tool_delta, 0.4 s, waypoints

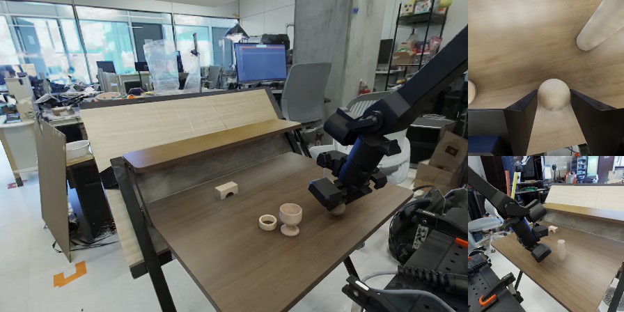R 236 332 510, -15 94 31, 90 0 44, 38. Camera 360, -1 36 93, 100 4 0

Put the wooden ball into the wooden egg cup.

R516480445503498491495
